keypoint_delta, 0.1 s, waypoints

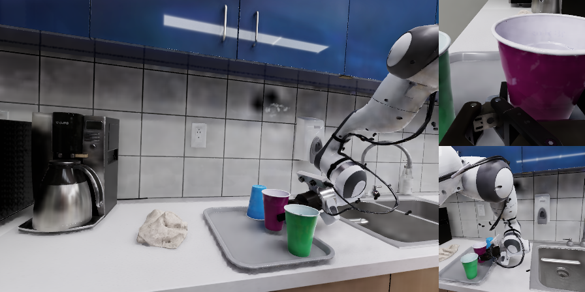R 190 246 698, -94 24 -25, -26 -2 96, 72. Camera 311, 0 4 100, 100 -5 0

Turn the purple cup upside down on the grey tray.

R500430501502498494498502502
